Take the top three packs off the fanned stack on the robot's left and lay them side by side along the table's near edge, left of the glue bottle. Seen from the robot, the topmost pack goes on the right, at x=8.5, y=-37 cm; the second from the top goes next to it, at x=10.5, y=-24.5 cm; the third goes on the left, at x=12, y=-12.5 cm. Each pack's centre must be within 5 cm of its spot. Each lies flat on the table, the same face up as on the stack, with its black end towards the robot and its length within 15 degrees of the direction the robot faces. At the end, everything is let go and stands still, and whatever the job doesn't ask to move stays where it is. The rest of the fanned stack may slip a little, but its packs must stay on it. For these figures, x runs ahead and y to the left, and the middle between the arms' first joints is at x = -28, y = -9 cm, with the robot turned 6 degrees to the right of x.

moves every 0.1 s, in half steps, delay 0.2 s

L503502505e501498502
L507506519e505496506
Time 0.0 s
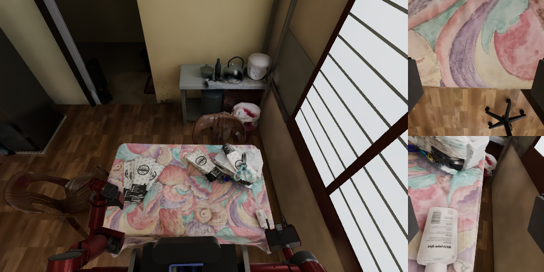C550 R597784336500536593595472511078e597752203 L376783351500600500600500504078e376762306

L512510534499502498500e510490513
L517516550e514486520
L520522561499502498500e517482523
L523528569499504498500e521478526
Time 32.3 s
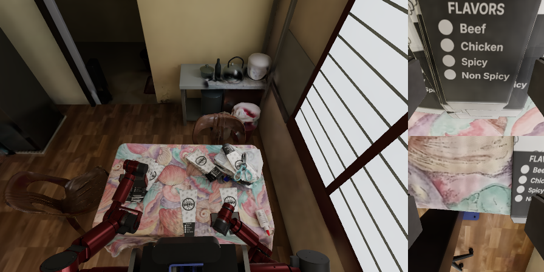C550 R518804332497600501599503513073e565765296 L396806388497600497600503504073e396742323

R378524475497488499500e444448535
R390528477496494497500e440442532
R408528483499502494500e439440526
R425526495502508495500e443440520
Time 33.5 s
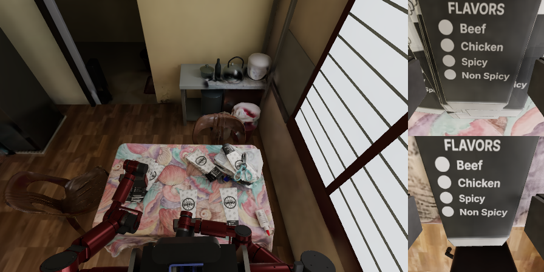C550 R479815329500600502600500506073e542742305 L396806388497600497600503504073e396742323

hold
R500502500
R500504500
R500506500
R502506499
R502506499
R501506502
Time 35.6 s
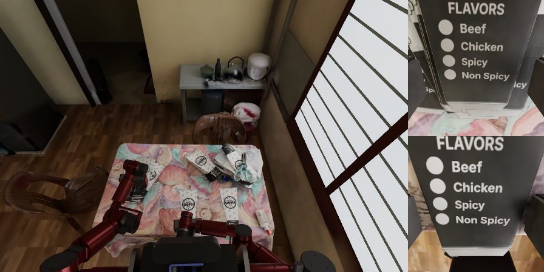C550 R479818329499600501600501507064e543742305 L396806388497600497600503504073e396742323

hold
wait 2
R500492500500500500507
R500482500
R513472500
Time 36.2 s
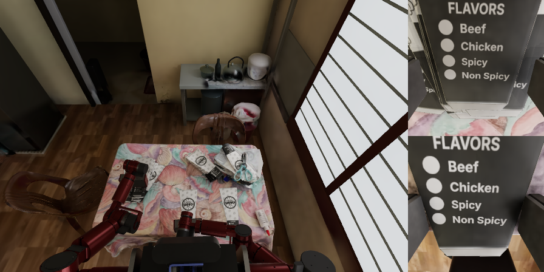C550 R479817329499600501600501507063e544742306 L396806388497600497600503504073e396742323

R528466503
R537468505
R539466504
R523480502
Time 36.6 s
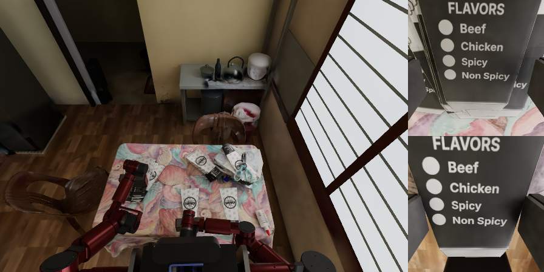C550 R485809329499600501600500507063e549743310 L396806388497600497600503504073e396742323

R505496502
hold
hold
hold
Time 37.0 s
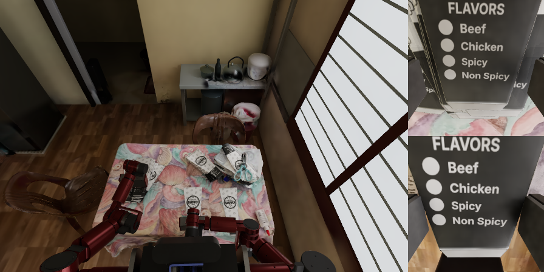C550 R487808329499600501600501507063e553745312 L396806388497600497600503504073e396742323

R504502500e501506497
R515508499500498500500e513522490
R530516499499494503500e526544479
R547522500497494504500e539562466
R563528502499498503500e544568457
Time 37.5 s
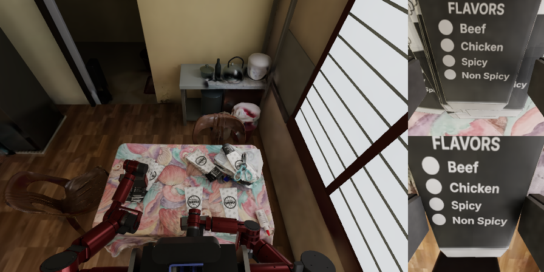C550 R491809330499600502600501509063e556750309 L396806388497600497600503504073e396742323

R576532502500502500500e549568448
R581532499499506498500e544558448
R572528497499506498500e536544454
R549520497499504498500e523528469
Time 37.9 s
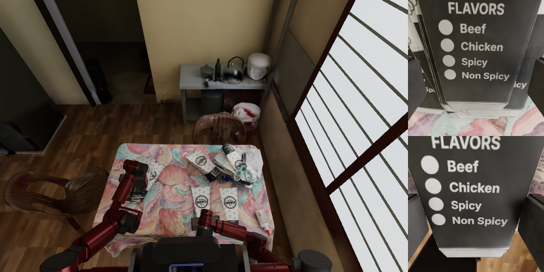C550 R506815331499600503600501509063e564761301 L396806388497600497600503504073e396742323

R518508496e507510488
hold
hold
hold
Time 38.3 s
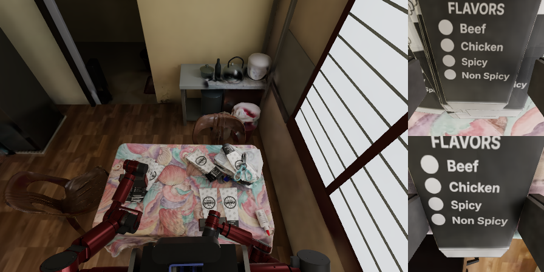C550 R512817331500600503600500507063e568766296 L396806388497600497600503504073e396742323

hold
R500492500500500500514
R500482500500500500509
R528458507
R558440515
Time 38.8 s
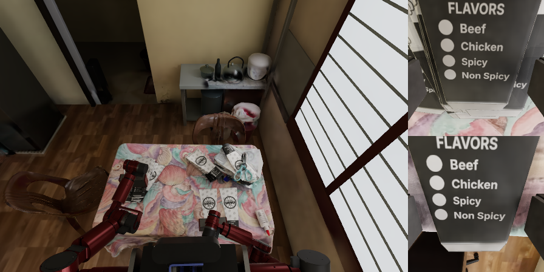C550 R512815331500600503600500507074e569766297 L396806388497600497600503504073e396742323

R574436521
R578434521
R546462514
R510492507
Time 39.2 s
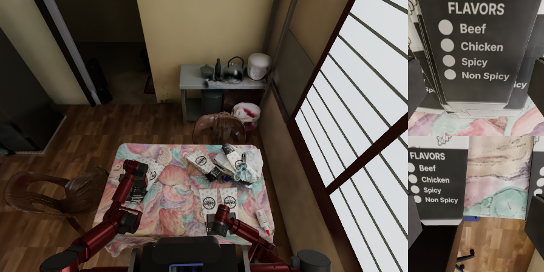C550 R527802333500600502600500507073e573766299 L396806388497600497600503504073e396742323

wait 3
L500502500
L500504500
L498506501
L498506501500502500500
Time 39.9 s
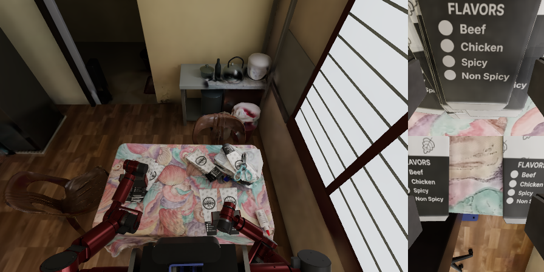C550 R528801334499600503600500507073e575766301 L396806388497600497600503504073e396742323

L500504500
L500504500
L500506500
L499506498
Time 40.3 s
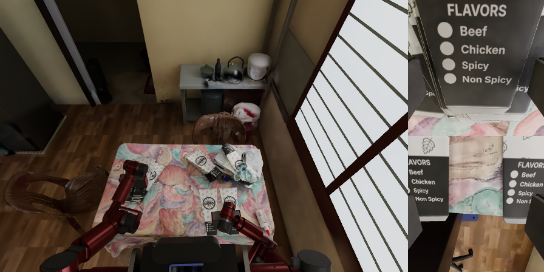C550 R528801334499600503600500507073e575766301 L395807388497600497600503503073e396742323

L499506498
L500504500
L500504500
L500504500
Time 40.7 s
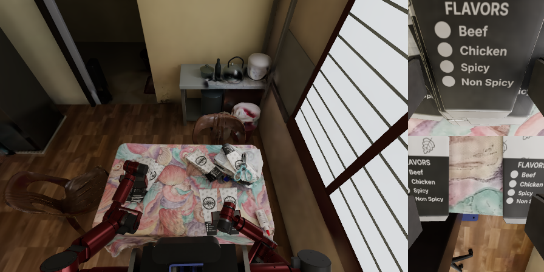C550 R528801334499600503600500507073e575766301 L395808388497600497600503503073e396743322

hold
hold
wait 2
L500500500500500500486
L500500500500500500486
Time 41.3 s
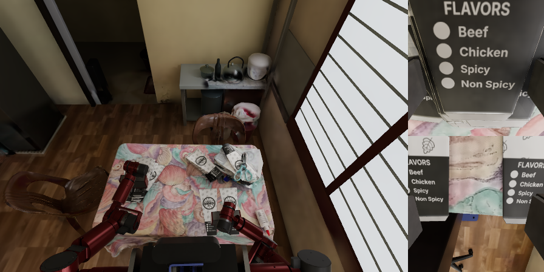C550 R528801334499600503600500507073e575766301 L395808388497600497600503503073e396743322

L500500500500500500495
hold
hold
hold
